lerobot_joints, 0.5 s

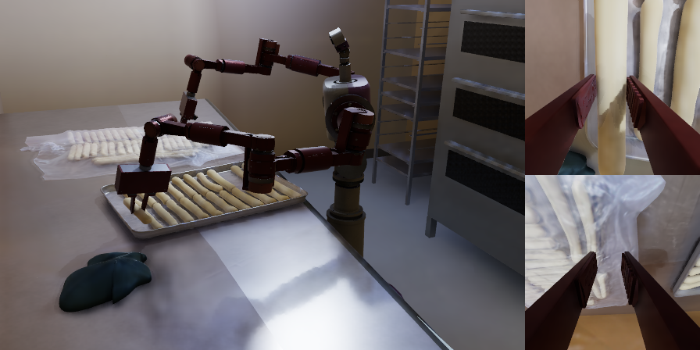R joints 16 73 2 -53 89 83 -162, 719 -218 147, 29 9 -95, -31 95 -1, 25. L joints -16 46 10 -69 -100 72 34, 716 466 71, 27 -16 -95, -82 -55 -15, 30. Base. Camera 185 2045 777, 7 -94 -34, -100 -8 0
{"right_j1.pos": 15.8, "right_j2.pos": 72.7, "right_j3.pos": 1.9, "right_j4.pos": -53.4, "right_j5.pos": 89.0, "right_j6.pos": 83.3, "right_j7.pos": -161.7, "right_grip.pos": 27, "left_j1.pos": -15.9, "left_j2.pos": 46.1, "left_j3.pos": 9.7, "left_j4.pos": -68.6, "left_j5.pos": -99.6, "left_j6.pos": 71.8, "left_j7.pos": 33.5, "left_grip.pos": 32, "forward.pos": 0.0, "left.pos": 0.0, "turn_left.pos": 0.0}

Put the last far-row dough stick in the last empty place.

{"right_j1.pos": 15.8, "right_j2.pos": 72.7, "right_j3.pos": 1.9, "right_j4.pos": -53.4, "right_j5.pos": 89.0, "right_j6.pos": 83.3, "right_j7.pos": -161.7, "right_grip.pos": 26, "left_j1.pos": -16.6, "left_j2.pos": 46.1, "left_j3.pos": 9.4, "left_j4.pos": -68.7, "left_j5.pos": -99.9, "left_j6.pos": 72.6, "left_j7.pos": 33.0, "left_grip.pos": 32, "forward.pos": 0.0, "left.pos": 0.0, "turn_left.pos": 0.0}
